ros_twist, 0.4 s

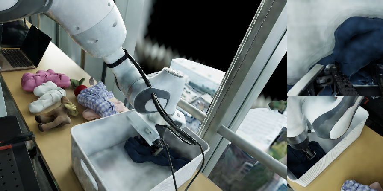R 707 -85 28, 0 0 -100, -2 100 0, 46. Camera 293 -411 554, 61 63 -48, 78 -58 22

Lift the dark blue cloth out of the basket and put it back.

twist: {linear: {x: 0.000, y: 0.001, z: 0.110}, angular: {x: 0.00, y: 0.00, z: 0.00}}
gripper: {position: 0.006}
